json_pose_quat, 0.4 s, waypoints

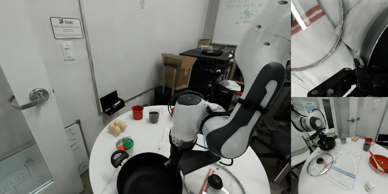R 561 151 82, -1 1 -100, 52 85 0, 4. Camera 446 528 617, 53 -72 -45, -80 -60 1
{"arm": {"position": [0.561, 0.151, 0.082], "rotation": [0.004, -0.272, -0.962, -0.002], "gripper": 0.004}}

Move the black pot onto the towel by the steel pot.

{"arm": {"rotation": [0.002, -0.277, -0.961, -0.001]}}
